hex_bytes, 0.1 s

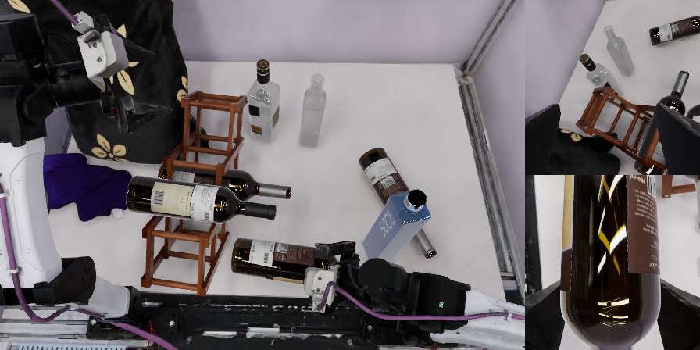R 91 840 221, -79 47 39, 12 -50 86, 74. L -177 511 427, 89 24 38, 30 32 -90, 84. Camera 981, -2 89 45, 100 2 0

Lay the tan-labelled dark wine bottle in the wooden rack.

82980284180080080099A8158007F7804806807001
